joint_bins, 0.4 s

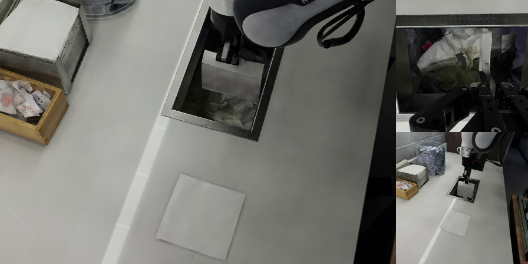R joints -17 6 12 -134 -3 138 -5, 493 -48 65, -7 -1 -100, -2 100 -1, 9. Camera 368 503 907, 15 -41 -90, -94 -33 0

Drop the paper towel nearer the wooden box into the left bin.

128 130 128 128 127 130 128 0
